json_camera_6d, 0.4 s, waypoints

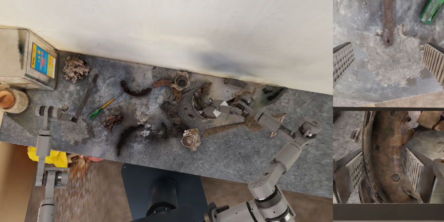R 201 -31 1446, -39 -10 91, 71 -67 23, 44. L -545 28 1384, 0 9 100, 90 43 -4, 78. Camera 1488, -1 -10 -99
{"right": {"position": [0.201, -0.031, 1.446], "rotation": [-0.587, -0.738, -0.334, 0.709, -0.667, 0.229], "gripper": 0.044}, "left": {"position": [-0.545, 0.028, 1.384], "rotation": [0.431, -0.899, 0.085, 0.903, 0.429, -0.042], "gripper": 0.078}}

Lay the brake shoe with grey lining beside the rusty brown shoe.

{"right": {"position": [0.203, -0.032, 1.428], "rotation": [-0.586, -0.736, -0.340, 0.705, -0.670, 0.233], "gripper": 0.000}, "left": {"position": [-0.545, 0.028, 1.385], "rotation": [0.431, -0.898, 0.085, 0.903, 0.429, -0.042], "gripper": 0.080}}
